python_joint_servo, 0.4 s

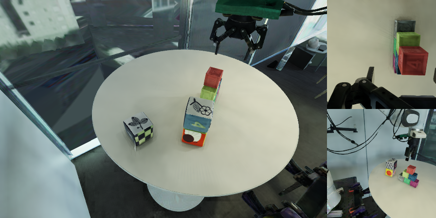R joints 7 10 -8 -110 2 119 61, 602 -14 245, -1 0 -100, 87 49 -1, 87. Camera 316 435 504, 58 -37 -72, -55 -84 -1
arm.servo_j([0.116, 0.178, -0.144, -1.923, 0.034, 2.083, 1.059])
arm.gripper.move(0.087)

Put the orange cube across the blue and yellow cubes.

arm.servo_j([0.127, 0.180, -0.151, -1.917, 0.033, 2.078, 1.068])
arm.gripper.move(0.088)
